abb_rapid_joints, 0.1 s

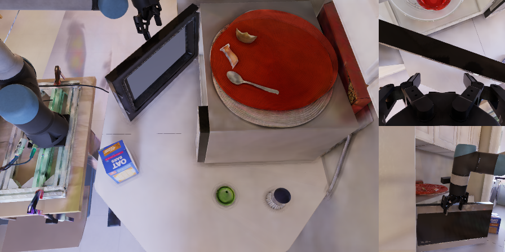R joints -158 -88 107 -115 -103 46, 446 262 281, 18 -17 -97, -42 -90 8, 84. Camera 515 -454 925, 4 44 -90, 100 -8 1
MoveAbsJ [-158.4,-88.0,107.1,-115.3,-102.6,45.5], vmax, fine, tool0;
g_MoveTo 84.3;

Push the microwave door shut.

MoveAbsJ [-160.5,-88.7,108.1,-116.9,-101.8,41.1], vmax, fine, tool0;
g_MoveTo 84.2;
